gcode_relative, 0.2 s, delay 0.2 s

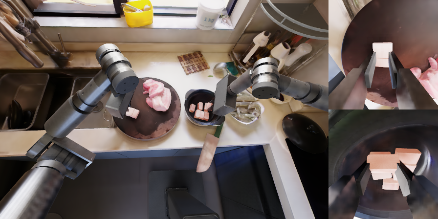R 522 -91 59, 6 17 -98, -95 31 0, 31. L 502 291 102, 2 5 -100, 95 -30 1, 17. Camera 249 172 654, 40 -6 -92, -4 -100 5

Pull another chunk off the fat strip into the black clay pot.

T1 G91 G1 X0.1 Y-0.5 Z-3.1 A0.0 B0.0 C0.0 S43.8
T2 G91 G1 X0.0 Y0.0 Z0.0 A0.0 B0.0 C0.0 S16.1
